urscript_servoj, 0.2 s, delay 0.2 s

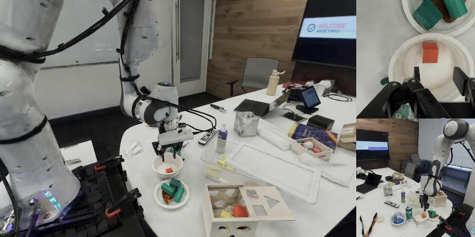R joints 4 32 1 -146 -12 177 -62, 421 59 115, 1 0 -100, -98 21 -1, 50. Camera 133 -493 636, 46 76 -46, 85 -52 0
servoj([0.0717, 0.5499, 0.0177, -2.5444, -0.2148, 3.0932, -1.0758])
rq_move(111)

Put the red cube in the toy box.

servoj([0.0435, 0.6492, 0.0396, -2.4674, -0.2164, 3.0787, -1.1264])
rq_move(110)
